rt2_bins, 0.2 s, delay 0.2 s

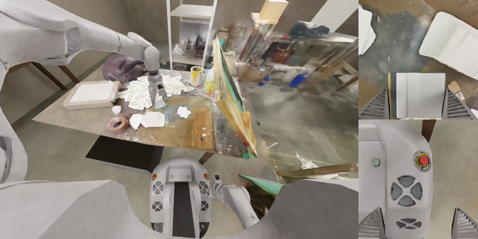R 42 -229 -330, 4 0 -100, -1 -100 0, 119. L 574 157 63, 0 0 -100, -48 88 0, 94. Base. Head 0 55. Camera 52 24 609, 57 -1 -82, -1 -100 1

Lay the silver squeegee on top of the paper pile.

0 128 128 128 128 128 128 3 128 107 127 128 128 123 65 128 128 128 128 128
